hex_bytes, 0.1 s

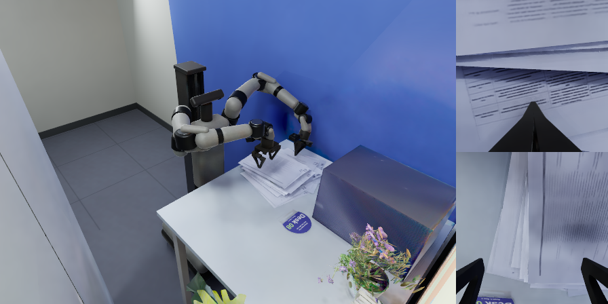R 174 800 1091, 0 100 -1, 68 1 73, 89. L 364 887 1279, -32 90 -29, -67 0 74, 0. Base. Camera 933, 0 56 83, 100 0 0

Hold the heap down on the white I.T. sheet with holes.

8008008008008008000227F280481A800800800FFF800800800
